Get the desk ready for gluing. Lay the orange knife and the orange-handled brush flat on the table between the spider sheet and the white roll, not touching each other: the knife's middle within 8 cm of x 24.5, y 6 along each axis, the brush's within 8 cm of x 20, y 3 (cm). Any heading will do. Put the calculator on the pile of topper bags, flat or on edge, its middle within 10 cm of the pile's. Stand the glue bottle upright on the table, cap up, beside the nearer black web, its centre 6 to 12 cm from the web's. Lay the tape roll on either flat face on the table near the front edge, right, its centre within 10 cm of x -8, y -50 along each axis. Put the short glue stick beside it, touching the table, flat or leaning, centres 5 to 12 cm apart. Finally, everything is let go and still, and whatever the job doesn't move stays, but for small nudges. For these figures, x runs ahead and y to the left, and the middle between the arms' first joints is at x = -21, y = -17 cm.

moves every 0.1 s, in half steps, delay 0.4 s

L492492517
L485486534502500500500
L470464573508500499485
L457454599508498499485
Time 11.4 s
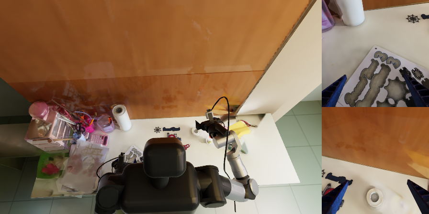C558 R567776398474555579595499532103e602751284 L435810338507560580600502490103e427748223

L444448616510498501479
L442450615510500499486e422546601
L431458612510500499481e418528600
L423466609510498501487
L412476603508496501480
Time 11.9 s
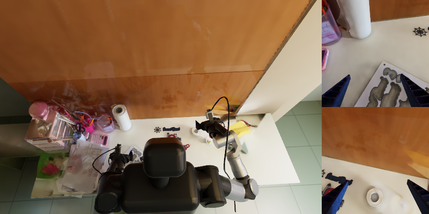C558 R567776398474555579595499532103e602751284 L426801360507556583600501492080e416757237

L406482599508498499486
L408488589508498499483
L413494577506498501489
L439496550504498501491
L462498531502498500495
